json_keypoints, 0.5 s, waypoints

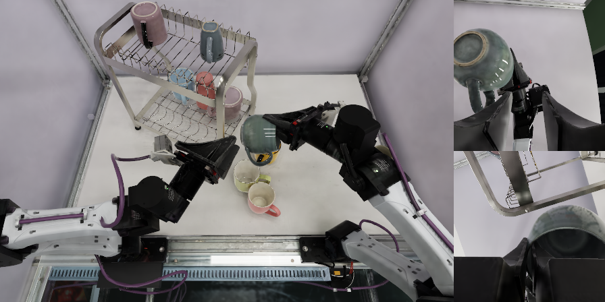R 240 -87 362, 71 68 -18, -30 6 -95, 5. L 158 6 379, 84 -52 14, -8 15 99, 36. Camera -126 2 848, 50 2 -87, 0 -100 -2
{"right": {"points": [155.4, -169.4, 383.8, 243.9, -88.0, 373.7, 236.3, -86.6, 349.9]}, "left": {"points": [57.2, 67.6, 361.4, 156.3, 9.8, 406.4, 160.6, 1.4, 350.8]}}

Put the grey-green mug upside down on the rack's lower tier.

{"right": {"points": [153.7, -173.6, 407.6, 244.6, -94.7, 408.1, 239.9, -91.7, 388.9]}, "left": {"points": [53.5, 54.7, 339.4, 153.4, -3.8, 381.9, 156.9, -11.1, 325.5]}}
